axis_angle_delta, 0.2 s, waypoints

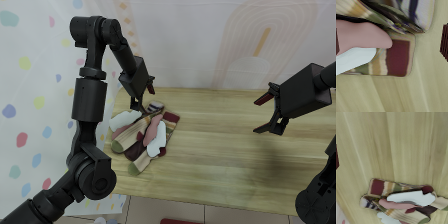R 526 -158 215, 3 35 -94, -100 8 0, 86. L 606 220 130, 3 -2 -100, 96 -26 4, 78. Camera 246 18 807, 42 15 -89, 12 -99 -11

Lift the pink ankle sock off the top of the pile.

right position: 0.0 0.0 0.0
left position: -0.3 -1.2 -1.9; rotation: 0.52 0.56 -0.65 0.7; gripper: 3.4
